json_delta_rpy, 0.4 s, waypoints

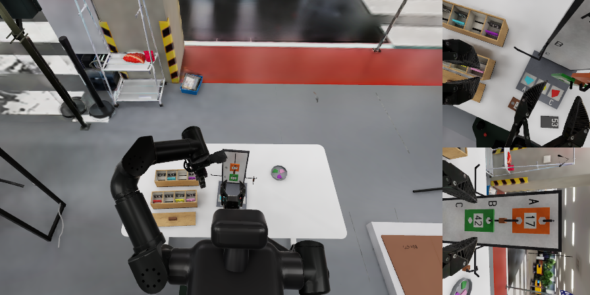R 452 -4 194, 98 -4 -17, -5 -100 0, 62. L 417 155 220, 0 0 -100, -92 -40 0, 17. Camera -123 37 1324, 57 2 -82, 4 -100 0

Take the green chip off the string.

{"right": {"position": {"x": 22.2, "y": -0.1, "z": -2.7}, "rotation": {"roll": 0.0, "pitch": 0.1, "yaw": 0.0}, "grip": 0.66}, "left": {"position": {"x": -0.1, "y": -0.1, "z": 0.1}, "rotation": {"roll": 0.0, "pitch": 0.0, "yaw": 0.1}, "grip": 0.19}}
